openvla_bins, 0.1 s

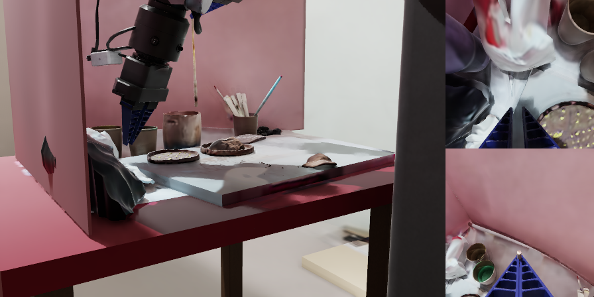R -61 -284 1087, -79 40 47, 46 -14 88, 2. L -168 -17 913, -36 89 27, 40 -11 91, 14. Camera 215, 0 -98 -18

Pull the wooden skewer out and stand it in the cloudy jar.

121 136 132 125 129 126 0 124 134 131 129 129 128 33
